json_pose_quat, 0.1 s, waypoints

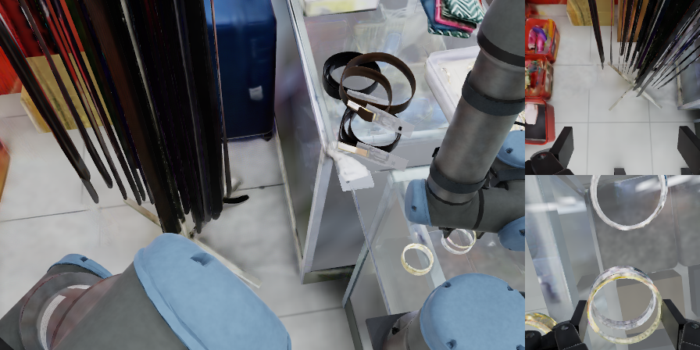R 278 -522 39, 0 0 -100, -17 -99 0, 65. L 377 370 608, 47 -2 -88, 0 -100 2, 88. Camera -152 -15 1032, 54 -9 -83, -16 -99 0
{"right": {"position": [0.278, -0.522, 0.039], "rotation": [0.000, -0.996, 0.086, -0.001], "gripper": 0.065}, "left": {"position": [0.377, 0.370, 0.608], "rotation": [0.009, 0.970, 0.002, 0.242], "gripper": 0.088}}

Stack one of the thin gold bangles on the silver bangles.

{"right": {"position": [0.277, -0.521, 0.031], "rotation": [0.003, -0.996, 0.087, -0.002], "gripper": 0.056}}
